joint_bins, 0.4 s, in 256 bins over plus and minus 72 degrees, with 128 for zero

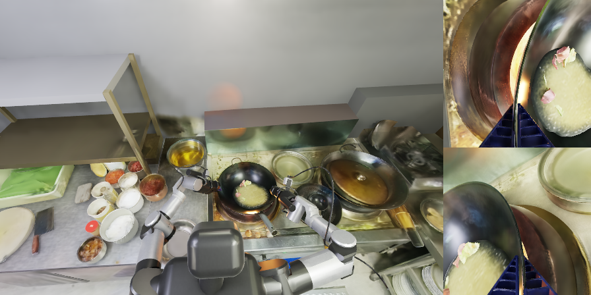R joints -39 -87 53 -98 -34 14 -1, 537 -386 154, 84 11 -53, -15 -89 -42, 6. L joints -73 23 -41 -48 78 58 58, 560 -47 124, 31 -58 -75, 0 -79 61, 5. Camera -92 -43 1227, 68 -2 -73, -6 -100 -2

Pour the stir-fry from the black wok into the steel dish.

113 116 135 118 108 131 118 0 128 142 129 102 126 136 109 0
